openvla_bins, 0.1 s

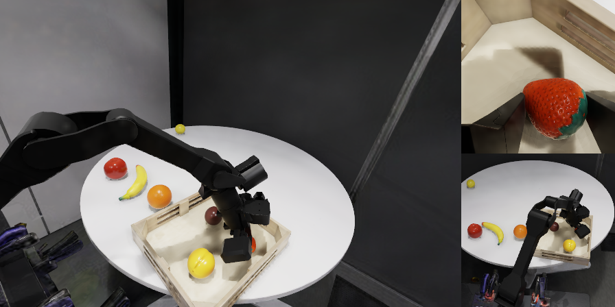R 45 228 532, 36 83 42, -11 48 -87, 39. Camera 475, 11 -88 -47

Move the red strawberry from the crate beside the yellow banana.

127 120 125 127 127 129 93
